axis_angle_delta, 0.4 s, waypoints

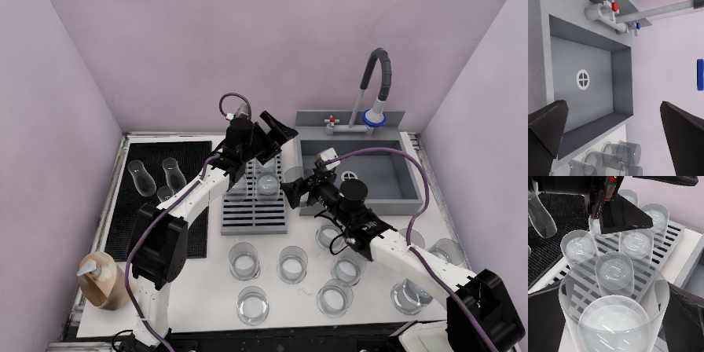R 392 -51 238, 79 60 -10, 59 -80 -8, 77. L 526 -23 237, 75 -60 -29, -4 -47 88, 85. Camera -85 46 934, 57 -1 -82, 0 -100 1

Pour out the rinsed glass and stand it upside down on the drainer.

right position: 3.8 -5.5 1.5; rotation: 0.48 -0.33 -0.81 11.2; gripper: 3.5
left position: 0.3 -3.1 1.9; rotation: -0.85 0.52 -0.09 11.8; gripper: 8.5
